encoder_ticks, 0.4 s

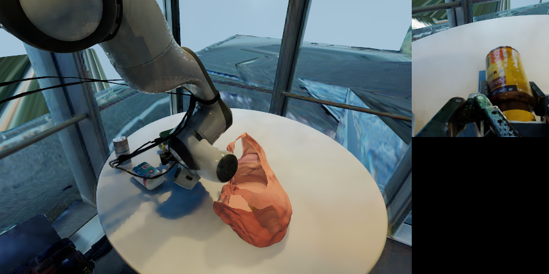R joints -7 43 3 -113 86 118 29, 603 162 24, 23 88 -41, 97 -25 0, 50. Camera 163 -389 525, 64 56 -53, 67 -75 1
1972,2541,2080,767,3029,3385,2373,50

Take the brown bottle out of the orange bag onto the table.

1972,2549,2080,773,3033,3387,2369,9
